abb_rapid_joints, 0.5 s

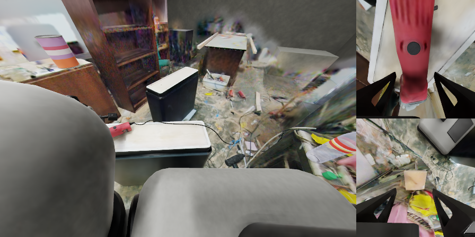R joints -113 137 -112 -91 -89 -74 -9, -34 -516 784, 0 1 -100, 79 62 0, 85. L joints -63 76 -77 -82 16 20 -56, 401 484 730, -2 -1 -100, -87 -50 2, 87. Torso joints 478. Base. Camera 63 61 1202, 70 -1 -71, 0 -100 1
T_ROB_R: MoveAbsJ [-112.7,136.6,-112.2,-90.9,-89.0,-74.4,-8.5], vmax, fine, tool0;
T_ROB_R: g_MoveTo 85.2;
T_ROB_L: MoveAbsJ [-62.6,76.5,-77.2,-82.5,16.0,20.1,-56.2], vmax, fine, tool0;
T_ROB_L: g_MoveTo 87.0;
Set_torso [478.4];
Set_base [0.0,0.0,0.0];

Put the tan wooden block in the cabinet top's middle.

T_ROB_R: g_MoveTo 84.7;
T_ROB_L: MoveAbsJ [-73.3,82.0,-77.3,-87.4,14.3,22.3,-66.8], vmax, fine, tool0;
T_ROB_L: g_MoveTo 87.5;
